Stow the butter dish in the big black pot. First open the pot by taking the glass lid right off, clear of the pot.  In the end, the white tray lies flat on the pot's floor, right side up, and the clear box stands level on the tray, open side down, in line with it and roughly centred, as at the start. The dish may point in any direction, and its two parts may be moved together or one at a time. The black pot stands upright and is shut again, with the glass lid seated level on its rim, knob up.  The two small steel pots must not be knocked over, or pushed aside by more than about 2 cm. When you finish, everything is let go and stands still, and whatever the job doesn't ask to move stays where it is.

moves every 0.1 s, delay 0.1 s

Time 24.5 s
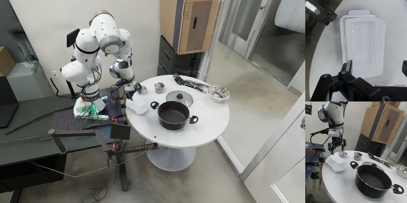C542 R471726509519596519567474570082e448576458

R502500501
R502500501
R502500500
hold
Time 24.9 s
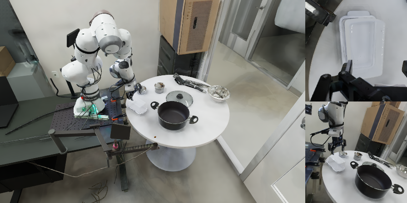C542 R472726509518596519567473569082e448576458

hold
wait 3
R499507499500498500500
R499514499500497500500
R498521499500496500500e523522497
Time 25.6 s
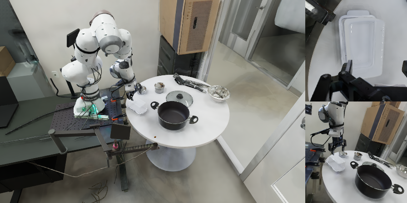C542 R472726509518596519566473570082e449576458

R496525501500496500500e526525502
R496527502
R496527504
R497524504
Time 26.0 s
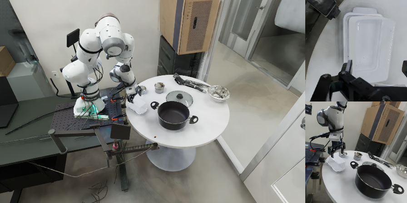C542 R472733508517597520563474574082e454580461

R498522504
R498517504
R498514503
R498510503
